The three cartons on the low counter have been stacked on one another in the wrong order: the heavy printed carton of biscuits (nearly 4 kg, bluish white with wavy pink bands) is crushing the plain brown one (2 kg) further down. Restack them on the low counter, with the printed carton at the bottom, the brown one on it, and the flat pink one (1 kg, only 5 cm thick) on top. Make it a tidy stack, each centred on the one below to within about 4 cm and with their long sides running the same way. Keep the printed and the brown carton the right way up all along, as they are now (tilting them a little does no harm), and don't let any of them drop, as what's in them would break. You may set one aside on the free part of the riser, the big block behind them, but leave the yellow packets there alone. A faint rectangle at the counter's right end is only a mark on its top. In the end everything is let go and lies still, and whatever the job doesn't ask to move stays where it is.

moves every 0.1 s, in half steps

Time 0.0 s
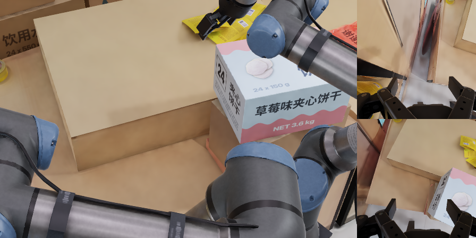C546 R520701522470588537577499564087 L392699410469588537574498567088

R505494504500496500500 L510496507500502500500
R510486510501492498500 L518492513500504500500
R512480514501490498500 L526488519501506498500
R512480514503492500500 L524486518501506498500
R513482512500492500500 L525484520503506500500
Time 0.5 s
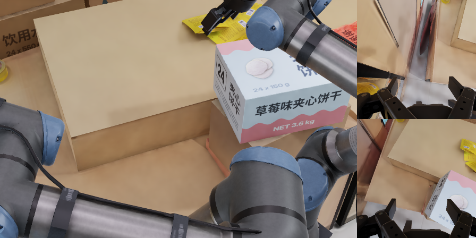C546 R522699524468588536573498568087 L396697413471588538577497564088

R513480512502490501500 L525484520502506501500
R510484510500492500500 L521488515
R512488511501492498500 L521492515500506500500
R511492513501492498500 L523494516
R514494515503490500500 L527494520501506498500
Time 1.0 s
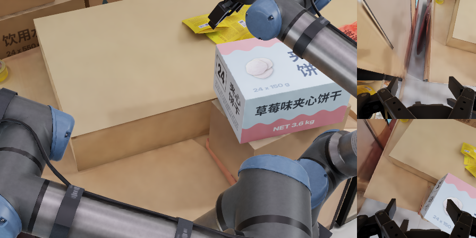C546 R525696527466588535568497573087 L401695417473587540579497561088

R512494514502492501500 L527494520501506498500
R514492515503492500500 L527494520503508500500
R514492515501492498500 L526494522502508501500
R514492515501490498500 L527494520
R513494512500492500500 L523496516501504498500
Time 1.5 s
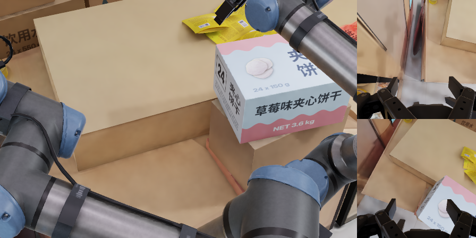C546 R528694530465587533563496578087 L407694421475587542582496557088

R513496512502492501500 L523498516501504498500
R513498512502492501500 L523500519501506498500
R514498515503490500500 L526500522500506500500
R514500515501490498500 L526502519500506500500
R514500515501490498500 L526502519501506498500
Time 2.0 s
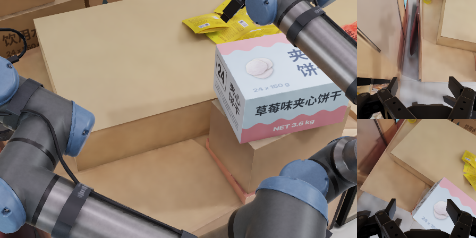C546 R531694533463587532557495582087 L413694426478587544584495553088

R514500515500490500500 L527502520501506498500
R514500515503490500500 L527500520503506500500
R512500514503492500500 L524500518
R514502515503492500500 L523502516500504500500
R517504515500492500500 L523504519500506500500
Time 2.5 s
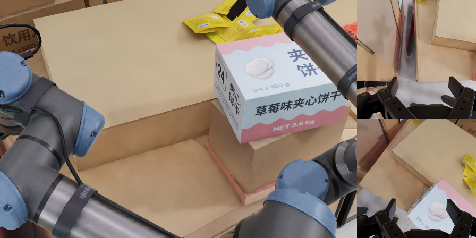C546 R535695536461587530551493586087 L419694430480587546586494550088

R519506519502490501500 L525508520501506498500
R517506517503488500500 L525508520501506498500
R517506517503488500500 L527506520501506498500
R517508517501488498500 L527506520500506500500
R517506517502490501500 L526506519501506498500
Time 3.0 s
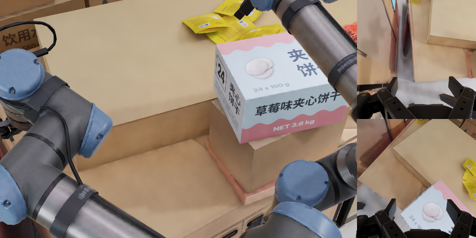C546 R539697540458587527543492590087 L425696434483586547589493546088

R515506513502492501500 L521504515
R515506513502490501500 L518506516501504498500
R515512516501488498500 L521508518500506500500
R519512519501488498500 L525512520500506500500
R519512519503488500500 L526510519501506498500
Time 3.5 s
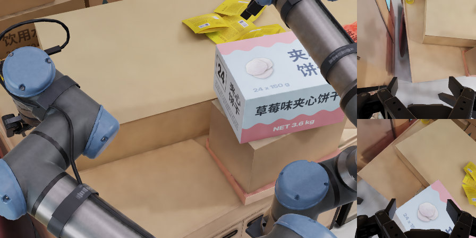C546 R543699543456586525535491593087 L430697438485586548590492542088

R520512520503488500500 L526510519501506498500
R520512520503488500500 L526510519501506498500
R517510517502490501500 L523510519
R517510515502490501500 L521510518501504498500
R514510515502490501500 L523510519501506498500
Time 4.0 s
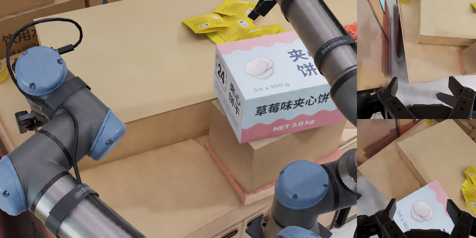C546 R547702547454586522526489596087 L435699442488586550592491538088

R515510513503490500500 L526512519501508498500
R515510513502490501500 L526512519500506500500
R515510513500490500500 L524512518500506500500
R515510516500490500500 L525512520
R514510515503490500500 L525512520501506498500
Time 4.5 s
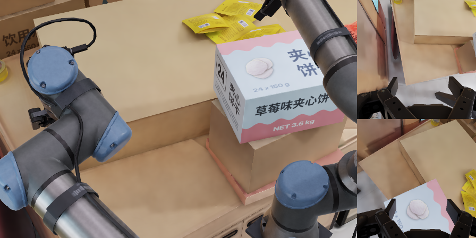C546 R550705550452586519519488598087 L441702447490586551594491534088

R512508511503494500500 L519510514
R510506510502494501500 L518510513501506498500
R510508510500494500500 L521510515
R512508514502492501500 L525512520501506498500
R512510514503492500500 L526512519501506498500
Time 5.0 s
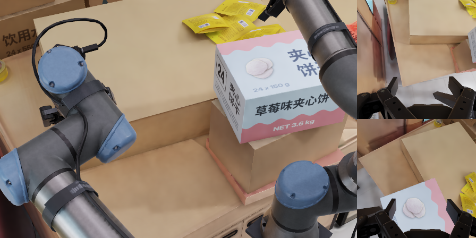C546 R553707553451585518513487598087 L446704450493585552595489530088

R515510513502492501500 L526512519501506498500
R513508512500492500500 L526512519500506500500
R513508512500492500500 L525512520500506500500
R511508513503492500500 L520512517
R511508513502492501500 L523512516500504497500
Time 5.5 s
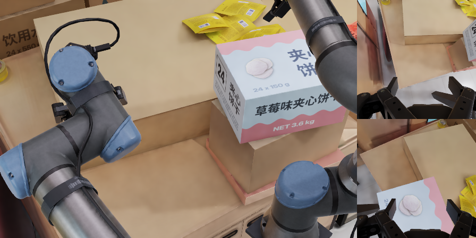C546 R556709555450585515507486599087 L451706454496585552596489526088

R511508513502492501500 L523512516500506497500
R513508512500492500500 L526512519501506498500
R513510512503492500500 L526510519501506498500
R513508512502492501500 L526512519501506498500
R513510512502492501500 L524512518500506500500
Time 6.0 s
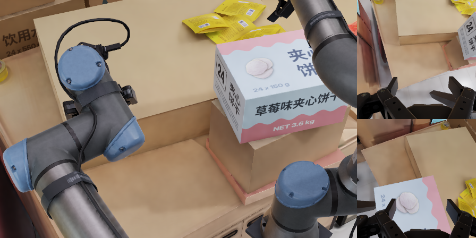C546 R559711558449585513500485599087 L457709458499585553597487521088

R513510512500492500500 L525510520500506500500
R512508511500492500500 L523510516
R511508513502492501500 L521510518501504498500
R512508514502492501500 L523508516501506498500
R512510514502492501500 L524512518501506498500
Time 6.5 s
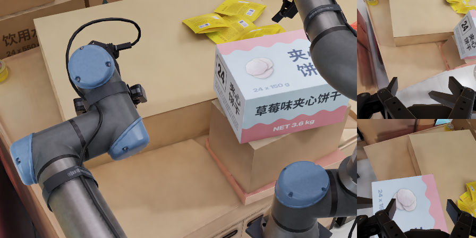C546 R561713561448585510494484599087 L462711462502585553598487517088

R513508512502492501500 L526512519501506498500
R513510512502492501500 L525510520501506498500
R513508512502492501500 L526514519500506500500
R513510512500492500500 L526512519500506500500
R512508511500494500500 L523508516
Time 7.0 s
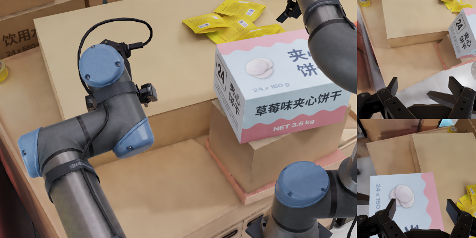C546 R564715563447584508488483598087 L468713466505584553598486513088

R512508511500494500500 L521510515500506497500
R513508512502492501500 L524510518
R513508512502490501500 L526512519501506498500
R514510515502492501500 L527510520501506498500
R512510514502492501500 L523510519501506498500
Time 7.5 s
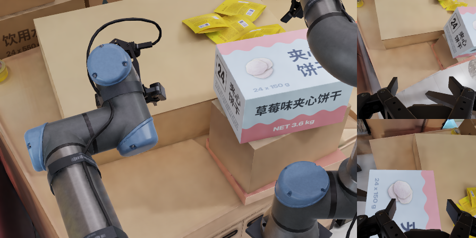C546 R567718566446584505482482597087 L473716470508584553599485509088

R512510514502492501500 L526512519501506498500
R513508512503492500500 L525508520501506498500
R512508511500494500500 L523508516
R513508512500492500500 L523510516500506500500
R513510512502492501500 L524508518
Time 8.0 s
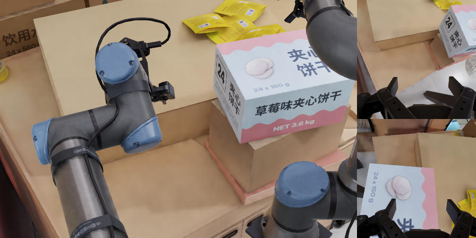C546 R570720568445584502476482595087 L479718474511584553599484504088

R513510512502492501500 L525510520500506500500
R513510512502492501500 L526510519501506498500
R513510512500492500500 L526510519501506498500
R515510513502492501500 L526510519501506498500
R513510512502492501500 L526512519500506497500
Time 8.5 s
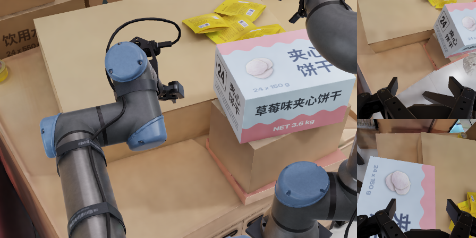C546 R573722571445583500470480593087 L484721478514584553599483500088

R511508513502492501500 L521506518
R511508513502492501500 L524508518501506498500
R513508512500492500500 L524508518
R515510513502492501500 L526510519500506500500
R513510512502492501500 L525508520500506500500
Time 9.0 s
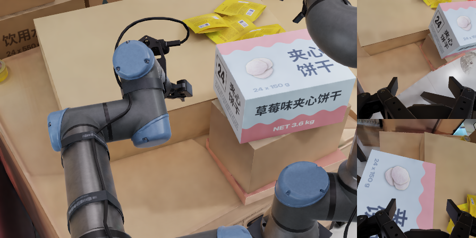C546 R576724574444583497464479591087 L490723482517583552598482496088

R513510512502492501500 L525510520501508498500
R513510512500492500500 L525510520501506498500
R515510513500492500500 L526510519501506498500
R513510512502494501500 L523508516
R512508511502494501500 L523508516501506498500
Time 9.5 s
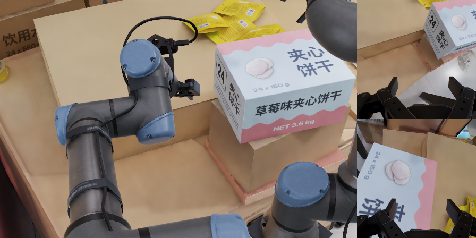C546 R578726576444583494458478588087 L495725486520583552598482491088

R512510511502492501500 L524508518501506498500
R513510512500492500500 L526510519501506498500
R515510513500492500500 L526508519500506500500
R515510513499492502500 L525510520500506500500
R515510513500490503500 L525510520500506500500
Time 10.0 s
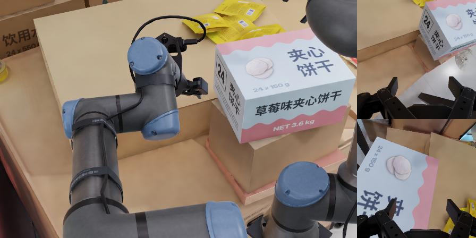C546 R581729579444582490453478585087 L501728491523583551597481487088

R513510512502492501500 L527510520501506498500
R512508511502494501500 L524508518
R512510511502494501500 L524508518501506498500
R513510512502492501500 L523508516
R513510512502492501500 L526508519501506498500
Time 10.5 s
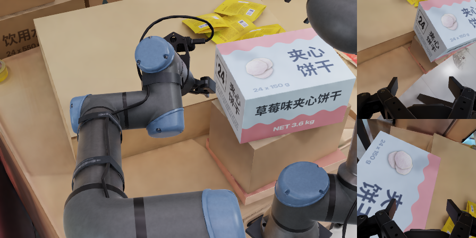C546 R584731581444582488448476582087 L506730494526582551597480483088

R515510513500492500500 L526510519501506498500
R515512513499492502500 L525510520501508498500
R515510513500492500500 L527510520500506500500
R515510513502492501500 L527510520500506500500
R512508511502492501500 L523508516
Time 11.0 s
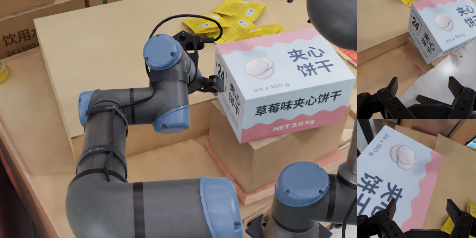C546 R587733584444581485443475578087 L512733499529582549595480478088

R512510511500492503500 L520508517501506498500
R512510511500492500500 L524508518501506498500
R515512513500492500500 L527510520501508498500
R515512513500492500500 L527510520501506498500
R515512513500492503500 L526510519500506497500
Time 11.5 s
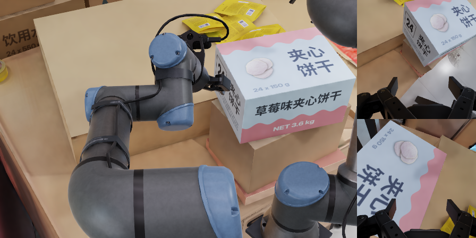C546 R590735587444581481438475574087 L517735503532581548594479474088

R513510512502492501500 L527510520500506497500
R513510512502492501500 L527510520500506500500
R512510511500492500500 L523510516500506500500
R515510511499492502500 L523508516
R515510511499492502500 L523508516501506498500
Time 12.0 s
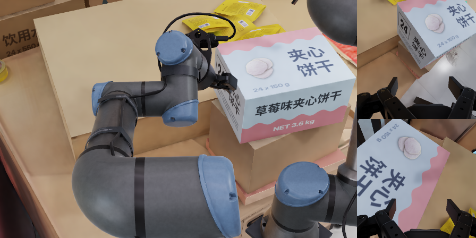C546 R593737589445580478434474570087 L522737506534581547593478470088

R515510513502492501500 L527510520501506498500
R513512512502492501500 L526512519501506498500
R513512512502492501500 L527510520500506497500
R515512513499492502500 L526510519500506497500
R515510513500492500500 L527510520501506498500
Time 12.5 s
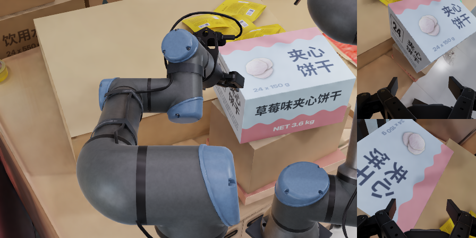C546 R596740592446580475429473565087 L528739511538581545591477466088

R513510512500494500500 L524510515500506500500
R513510509502494501500 L523510516
R513510512500492503500 L523510516500506500500
R513510512500492503500 L527512520501506498500
R513512512499492502500 L527510520501508498500
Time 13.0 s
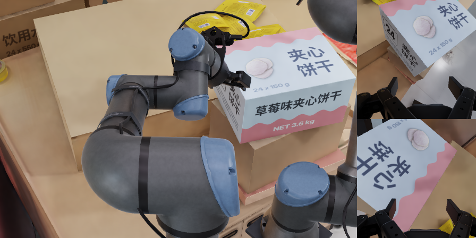C546 R598742594446579472426471561087 L533742515540580544589476462088

R515512511500492500500 L527510520500506497500
R515512513500490500500 L527510517498506499500
R515510513502492501500 L527510517500506500500
R512510511500494503500 L524510515
R511510508500494503500 L521510515501504498500
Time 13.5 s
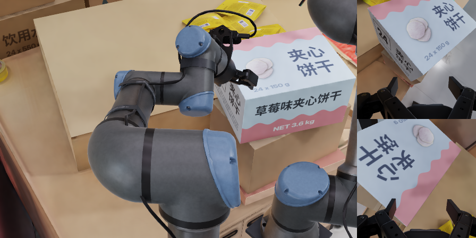C546 R601744597447579469423470556087 L539744518542580542588476458088

R511508508499494502500 L519508514500504497500
R511508508500494500500 L519506514
R510508507 L516506512500504500500
R507508508500496500500 L515508511500504500500
R507506508500496500500 L513506509
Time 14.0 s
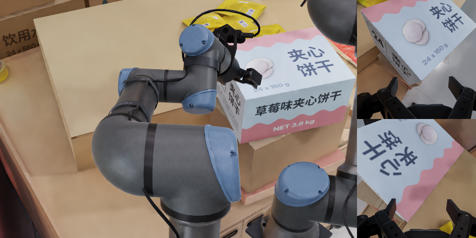C546 R603745598448579467421470553087 L542746521544580541586475456088

R508506506 L514506508500504500500
R506506505500496500500 L512504507
R506506505 L511506508
R505504506499496502500 L510504507500502497500
R505504504 L508504506
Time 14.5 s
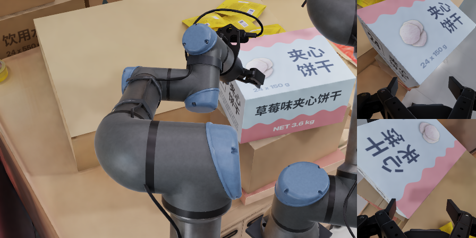C546 R604746600449579465419470551087 L545747523545580540585474454088

R505504504 L508502506
R505504504500498500500 L505502506
R505504504 L506502505500502500500
R503504502 L506502505
R503504502 L506502505
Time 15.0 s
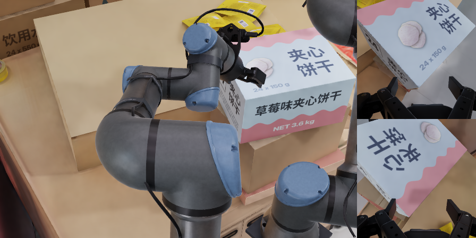C546 R605747600449578465419470550087 L546747524546579540585474453088

R503504502500498500500 L506502505
R505504504 L506502502
R503502502 L506504502500502500500
R503502502 L505504504
R503504502502498501500 L506504505
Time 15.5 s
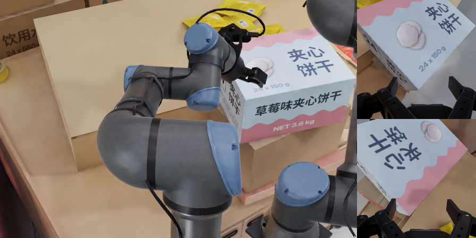C546 R606747601449578464418470549087 L547748524546579539584474453088

R503504502 L506502505
R503504502 L508502503
R503504502 L505502504
R503502502 L503502502500502500500
R502502504
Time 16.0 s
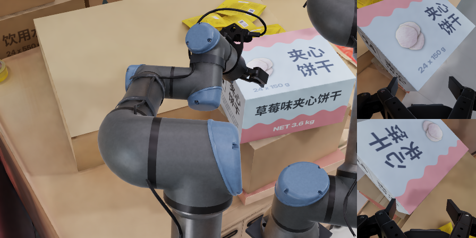C546 R606748601449578464418469548087 L548748525547579539584474452088

hold
hold
hold
hold
R501512498 L502512501
R501524498501498498500 L504524501
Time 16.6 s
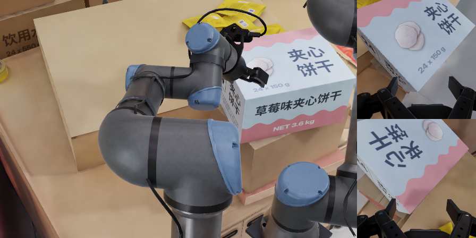C546 R606749601449578464418469548087 L548749525547579539584474452088

R502534497 L504532501
R501530498 L506534499
R500528497503500500500 L506534499
R500528497504502498500 L507534498
R500528497 L507534498
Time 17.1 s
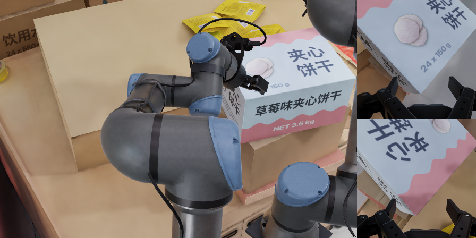C546 R607757601450580465418469547087 L549756526547579539584474452088

R501522498 L506528499
R501522498 L504530501
R501524498 L503530500
R498528499 L503532500
R498526499503500500500 L503528500
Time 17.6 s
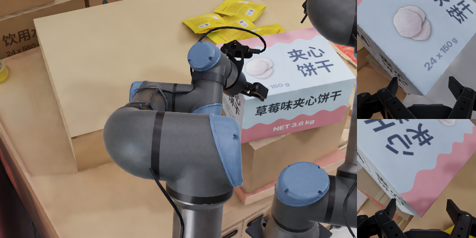C546 R607763600450580466418469548087 L549762526547579539584474452088

R500524497 L503526500
R500520497 L504524498
R498514499 L504522498
R500514500 L504520498
R500512500 L501518498
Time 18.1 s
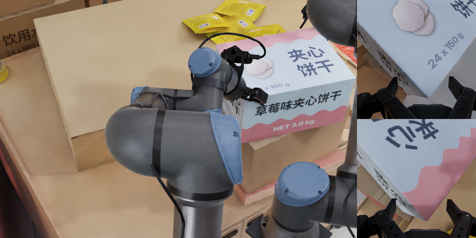C546 R607767600451580467418469547087 L550767526547579539584474452088

R498514499 L501516498
R498514499 L501514498
R498512499 L501514498
R500510500 L501512498
R498508496 L504508501
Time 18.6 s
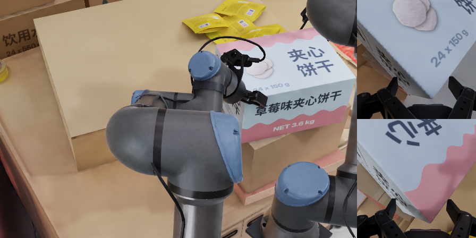C546 R607770600451580467418469547087 L550770526547579539584474452088

R496504495 L505504504
R495500494 L506502505
R494496495 L504500505
R494496495 L505500504
R495498496 L505500504
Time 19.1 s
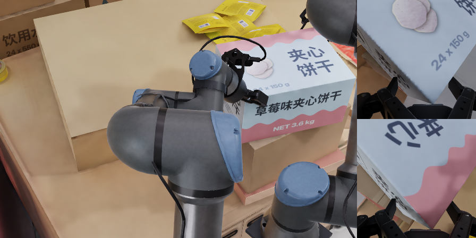C546 R606771598451580466418469547087 L550770527547579539584474452088

R495496496 L505500504
R495498496 L505500504
R495496496 L505500504
R496498495 L505500504
R495496494 L505500504
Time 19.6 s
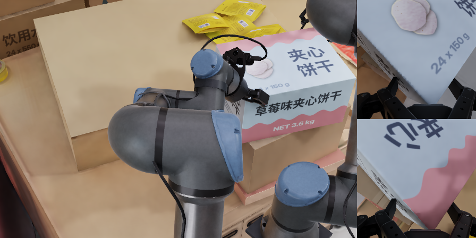C546 R605771598451580467418469547087 L551770528547579539584474452088

R495496494 L505498504
R495496494 L505498504
R493498492 L504498505
R495498494 L504498505
R494498495 L502498504
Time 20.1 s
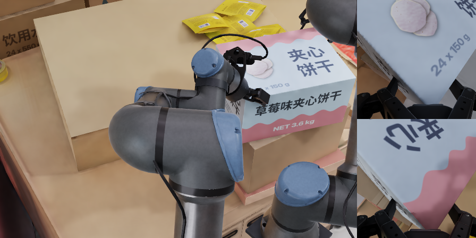C546 R605771597451581467418469547088 L552770529547580539584474452088

R495498496 L503498502
R495498496
R495498496
R495498496
R495498496
R495498496
R495498496
R495496496 L503494502503500500500
R494494495 L504490505
R492492494 L507486508504500498500
R492490494 L507482508
R492482494 L507474508
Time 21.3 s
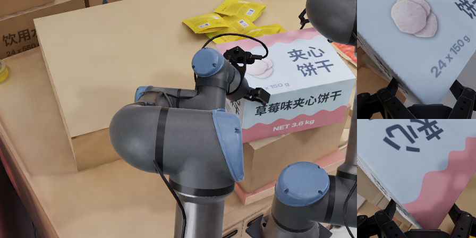C546 R605770597451581467418469547088 L552770529547579539584474452088

R492474494 L507466508
R488460493 L502452504
R483450493 L499438502507500498500
R474456491 L490444497507500498500
R467468488499498502500 L486458495506500499500
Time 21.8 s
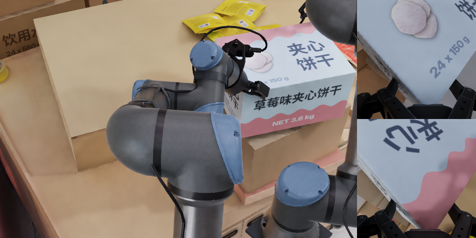C546 R603764596451581467417469547088 L550763529547579539584474453088

R461480486 L483472490
R465482487 L484472491
R463484486 L481474491
R461488486499498502500 L483478490504500498500
R458492487 L481482489
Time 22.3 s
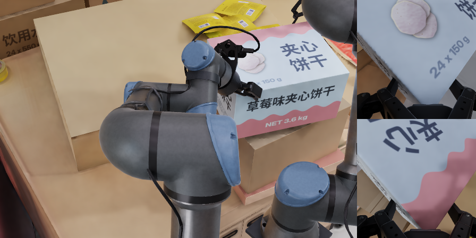C546 R596762594452581466417469546088 L544762526546580539585474453088

R458492487 L481482489504498498500
R461490486499498502500 L480480490507498498500
R459490485 L480480490507498498500
R459492485 L480482490
R461492486 L481482491
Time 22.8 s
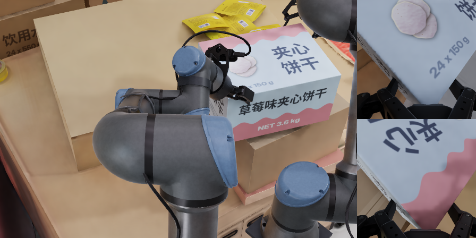C546 R589762591452581465416470545088 L538762523545579541586474455088

R461492486499498502500 L481480491
R461492486 L481480491
R459492485 L480482490504500498500
R459492485500498503500 L481482491
R459490485 L483482490
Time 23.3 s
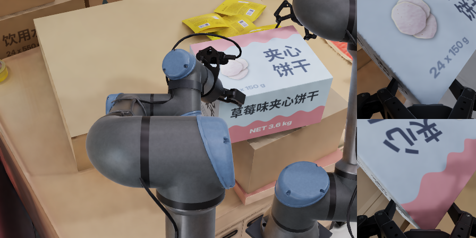C546 R582762589453581465415469544088 L532762520545579541586474456088

R459490485 L481482489504500498500
R457490484499498502500 L481482489
R459492485 L481484491504498498500
R461492486 L481484491
R459492485 L481482491
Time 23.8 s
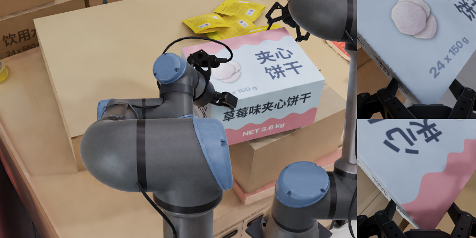C546 R575762587453581464415469543088 L526762517544579542587474457088

R457490484499498502500 L480482490
R459492485 L480482490506500499500
R459492485 L481484489
R460492483499498502500 L480482490
R459490485 L481484491504500498500
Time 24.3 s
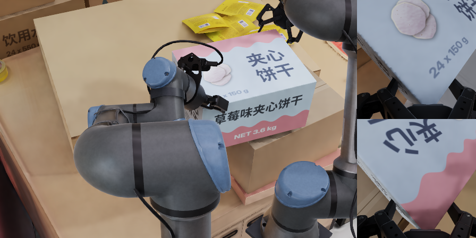C546 R568762584454581463414470541088 L520762514544579542587474458088

R461492486 L481484491
R459492485 L483484490
R460492483499498502500 L480484490504500501500
R460490483 L483484490
R459492485 L481484491506498499500
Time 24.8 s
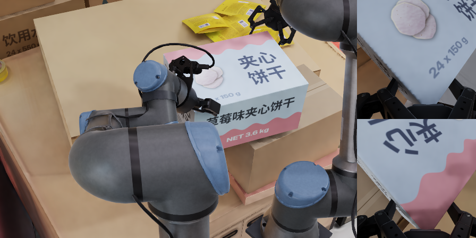C546 R562762582454581462414470540088 L514762511543580543588475459088

R457492484500498503500 L480484490
R457492484 L480484490
R459492485 L480484490
R460492483 L481484491504500498500
R460492483499498502500 L481484491
